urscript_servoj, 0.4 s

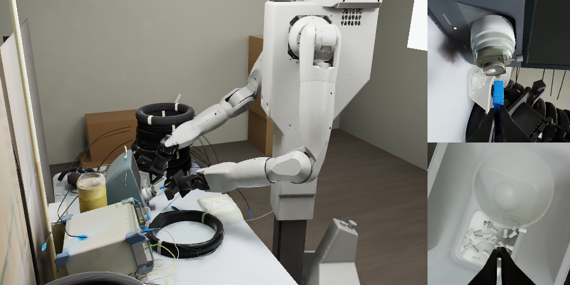R joints -24 -26 47 63 -76 -32 -41, 628 -233 58, 39 -11 -91, -20 -98 3, 4. L joints 5 19 -42 -78 116 2 -1, 543 -33 131, 73 -58 -37, 38 -11 92, 6. Torso joints -100. Base. Camera 446 1632 935, -6 -94 -34, -100 6 0
servoj([-0.4160, -0.4553, 0.8118, 1.0956, -1.3309, -0.5626, -0.7099]) # right
rq_move(242) # right
servoj([0.0835, 0.3371, -0.7359, -1.3619, 2.0277, 0.0397, -0.0230]) # left
rq_move(239) # left
set_torso([-0.100])
set_base([0.000, 0.000, 0.0000])

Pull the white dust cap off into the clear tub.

servoj([-0.4178, -0.4518, 0.8156, 1.0829, -1.3264, -0.5580, -0.7003]) # right
rq_move(255) # right
servoj([0.0810, 0.2919, -0.7170, -1.3492, 2.0806, 0.0214, -0.0635]) # left
rq_move(255) # left
